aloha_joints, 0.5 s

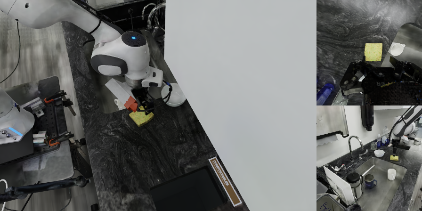R joints -5 17 -13 -123 4 139 -41, 535 -182 61, -2 -1 -100, -31 95 0, 88. Camera 423 -670 800, 20 52 -83, 93 -36 0
[-0.094, 0.289, -0.234, -2.150, 0.070, 2.420, -0.716, 1.00]

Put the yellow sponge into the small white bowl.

[-0.110, 0.312, -0.226, -2.143, 0.100, 2.451, -0.752, 1.00]
